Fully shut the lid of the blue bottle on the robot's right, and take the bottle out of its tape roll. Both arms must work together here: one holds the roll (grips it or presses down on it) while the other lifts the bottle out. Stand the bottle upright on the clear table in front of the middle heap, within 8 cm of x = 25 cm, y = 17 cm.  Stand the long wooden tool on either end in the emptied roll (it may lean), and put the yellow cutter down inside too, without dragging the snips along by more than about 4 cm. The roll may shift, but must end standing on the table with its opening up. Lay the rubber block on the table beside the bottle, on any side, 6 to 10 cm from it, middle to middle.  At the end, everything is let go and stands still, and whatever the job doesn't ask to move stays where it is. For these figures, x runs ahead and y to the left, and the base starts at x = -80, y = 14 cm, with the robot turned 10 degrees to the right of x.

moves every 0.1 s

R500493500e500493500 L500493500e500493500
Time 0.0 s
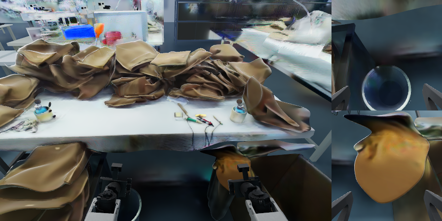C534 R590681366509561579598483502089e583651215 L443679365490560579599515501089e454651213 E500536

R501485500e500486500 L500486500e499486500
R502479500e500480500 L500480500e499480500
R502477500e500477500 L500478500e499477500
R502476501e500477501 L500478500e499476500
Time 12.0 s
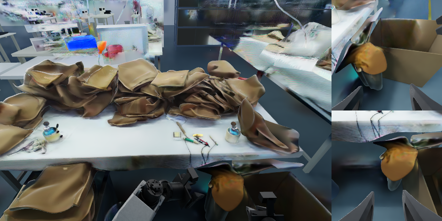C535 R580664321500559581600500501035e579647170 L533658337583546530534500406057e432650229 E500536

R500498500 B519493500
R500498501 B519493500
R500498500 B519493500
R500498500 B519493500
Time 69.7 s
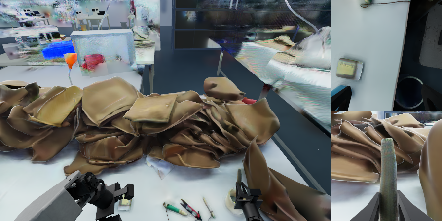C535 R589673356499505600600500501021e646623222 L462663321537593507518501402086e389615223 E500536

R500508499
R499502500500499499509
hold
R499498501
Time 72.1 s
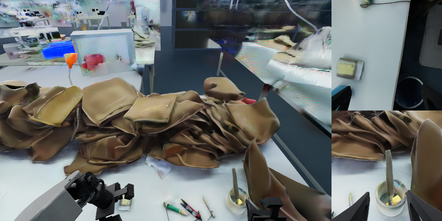C535 R586650327499534594600499501046e665600208 L462663321537593507518501402086e389615223 E500536

R497490484494499500500
R498506490496500500500
R500503497
R501499500
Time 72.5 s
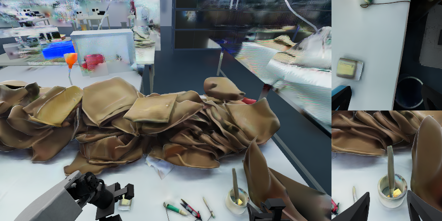C535 R585650323498538592600499502046e666598207 L462663321537593507518501402086e389615223 E500536

hold
hold
hold
hold
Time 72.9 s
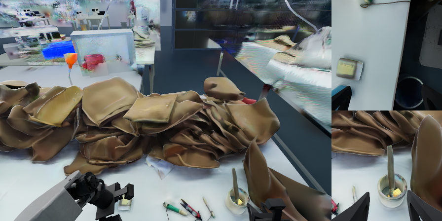C535 R586650323498538592600499502046e666598207 L462663321537593507518501402086e389615223 E500536

R500498500
hold
hold
R500498500
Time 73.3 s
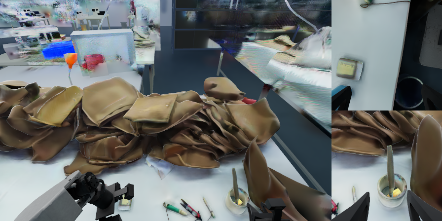C535 R586650323498538592600499502046e666598207 L462663321537593507518501402086e389615223 E500536

hold
R500498500
hold
hold
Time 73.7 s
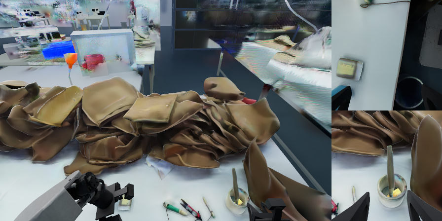C535 R586650323498538592600499502046e666598207 L462663321537593507518501402086e389615223 E500536

done
